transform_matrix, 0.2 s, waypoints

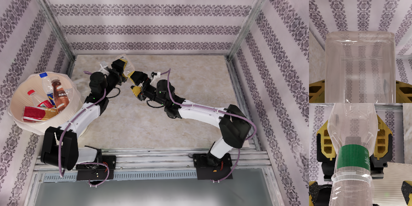R 301 107 299, 55 84 -1, 3 -4 -100, 92. L 393 137 308, 83 -56 3, -3 2 100, 51. Camera -181 25 950, 49 -3 -87, -3 -100 2
right matrix: 0.835 0.031 0.550 0.301 -0.549 -0.035 0.835 0.107 0.045 -0.999 -0.012 0.299; gripper: 0.092
left matrix: 0.559 -0.026 0.829 0.393 0.829 0.016 -0.559 0.137 0.002 1.000 0.031 0.308; gripper: 0.051

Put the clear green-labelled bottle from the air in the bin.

right matrix: 0.825 0.030 0.565 0.283 -0.564 -0.036 0.825 0.075 0.045 -0.999 -0.012 0.299; gripper: 0.093
left matrix: 0.533 0.030 0.846 0.399 0.845 -0.069 -0.530 0.176 0.043 0.997 -0.062 0.320; gripper: 0.025
